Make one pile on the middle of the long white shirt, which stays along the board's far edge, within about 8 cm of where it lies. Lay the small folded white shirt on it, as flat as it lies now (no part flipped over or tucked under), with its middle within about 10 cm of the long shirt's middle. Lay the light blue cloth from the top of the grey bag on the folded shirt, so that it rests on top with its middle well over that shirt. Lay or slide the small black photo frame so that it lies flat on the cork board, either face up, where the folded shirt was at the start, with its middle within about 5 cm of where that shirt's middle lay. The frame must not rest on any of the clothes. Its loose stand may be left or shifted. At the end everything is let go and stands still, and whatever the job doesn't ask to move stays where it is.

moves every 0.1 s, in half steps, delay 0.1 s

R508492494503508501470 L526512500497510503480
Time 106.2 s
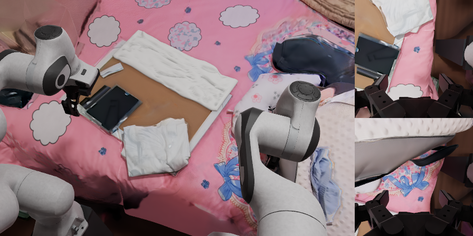C559 R568733353500600500472500404085e533648239 L415735399502600499472499404085e382648287

R515484489505516502470 L552524500494518507480
R519478483507518501473 L572532500491520510483
R516480482507518501482 L569530504493520509493
R517482484507518501491 L562526502493520509500
R519482483507518501500 L563526500493520509500
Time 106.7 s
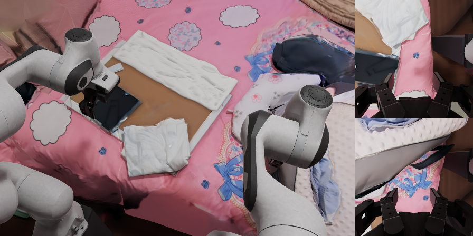C559 R572729350500600505459505409055e530651235 L428741398494600494457492410065e385644297

R519482483507520501500 L564528502493522509500
R515482485507520501500 L564528503493522509500
R517482484505518502500 L562528502493520509500
R517482484505518502500 L562528504493520509500
R519484483507518501500 L562528504494520511500
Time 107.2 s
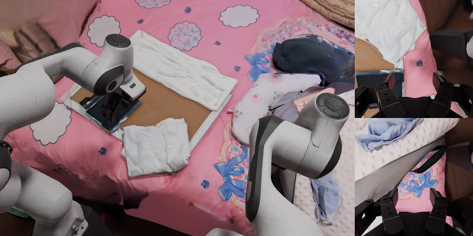C559 R577724346500599511443509418055e525654231 L445749398485598490441483421065e392641312

R519486483507518501500 L564528502494522511500
R519490483507518501500 L564528502492522512500
R520490485507518501500 L564526502491520510500
R522490484507518501500 L562526504491520510500
R521492483507520501500 L562526504493520509500
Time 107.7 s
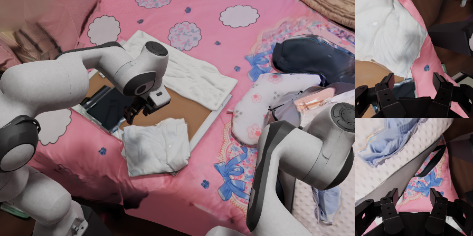C559 R582720343502598517430514430055e521658228 L461756398474596488429472435065e403642328

R521494483507520501500 L564528502494522511500
R519496483507518501500 L564528502494522511500
R521498483507518501500 L564528502493520509500
R524500484507518501500 L562526504493520509500
R524500484507518501500 L562526504493522509500
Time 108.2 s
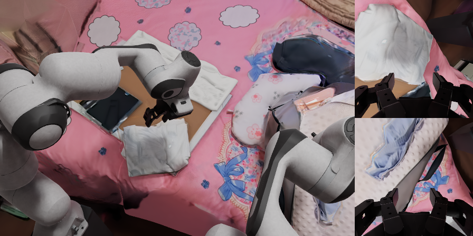C559 R588719338504597523419516444055e516661226 L477763398464592488420462452065e415648343

R523500482507518501500 L564528502492522512500
R523498482507518501500 L564528502492520512500
R523500482506518500500 L562526504494520511500
R523500482507520501500 L565526505493520509500
R523500482507520501500 L564526502493522509500
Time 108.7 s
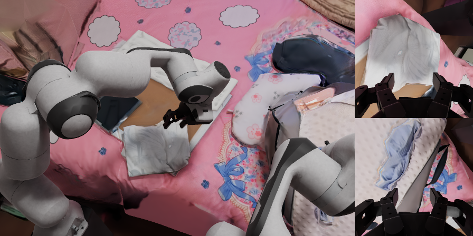C559 R594719334507596527410518459055e511664226 L493771397453588491417453471065e429658354

R512500488504510500500 L538516504496512506500
R510500492504508500500 L534514503496510506500
R512500493504510500500 L532512504496512506500
R515500489504512500500 L542518502497514508500
R508500492502506499500 L528516499498508505500
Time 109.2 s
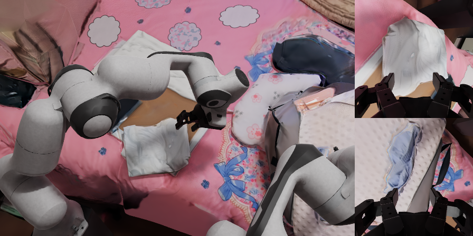C559 R598718331510595531406519471055e507665226 L504775398448585493417447484065e439668359

R505500496502506499500 L517506504497506503500
R507500495503506501500 L514504507497506503500
R508500494503506501500 L520510502498506505500
R507500495 L519512499499506503500
R505500496502504499500 L514504503499504503500
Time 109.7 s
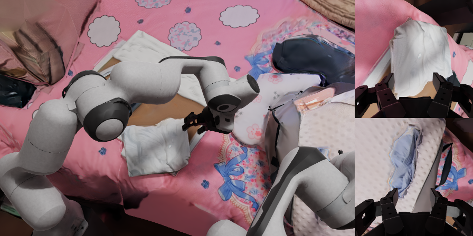C559 R600718329511594532405520476055e506666227 L510778397444583495418444491065e445674360

R505500496 L510504504499504503500
R507500495502506499500 L514508503499504503500
R505500496 L515510500499506503500
R503502497 L507504501
L502500504
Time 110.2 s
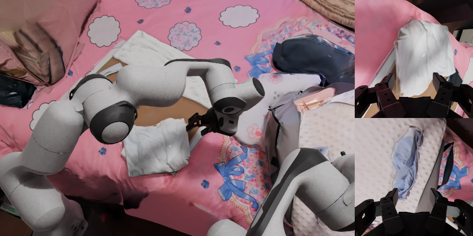C559 R601718329513594532404520480055e505666227 L513779397443582496418443494065e448678360

hold
hold
hold
hold
R505524507500502500500 L495520498
R509546516500504500500 L492540497
